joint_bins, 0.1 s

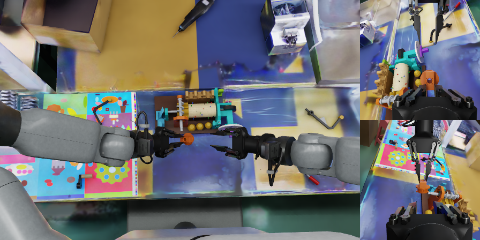R joints 50 25 -131 123 33 6 -1, 328 -86 189, 25 70 -67, 94 -1 34, 36. L joints 140 56 -58 -118 -53 3 -14, 340 10 150, 22 -63 -74, -95 3 -31, 18. Camera 136 23 1135, 26 -1 -96, -3 -100 0

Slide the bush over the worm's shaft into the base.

128 128 128 128 128 128 128 107 132 129 126 130 130 126 124 0
